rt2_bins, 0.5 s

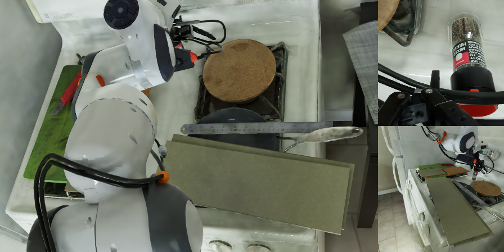R 846 14 96, 51 -2 -86, 2 100 0, 67. Camera 109 -230 901, 50 22 -84, -5 -96 -28

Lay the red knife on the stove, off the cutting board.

0 121 128 139 128 128 128 63
